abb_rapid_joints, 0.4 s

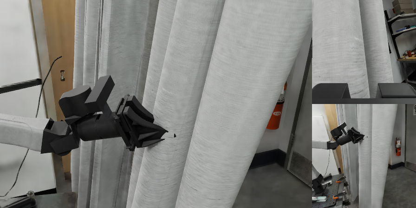R joints -4 77 63 31 21 11, 449 -81 418, 87 -42 26, -34 -90 -28, 8. Camera 321 -607 708, 17 91 -38, 98 -18 0
MoveAbsJ [-3.7,77.4,63.4,30.6,21.1,11.2], vmax, fine, tool0;
g_MoveTo 7.9;

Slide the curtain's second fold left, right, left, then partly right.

MoveAbsJ [4.0,72.7,64.2,30.6,23.3,9.4], vmax, fine, tool0;
g_MoveTo 0.0;
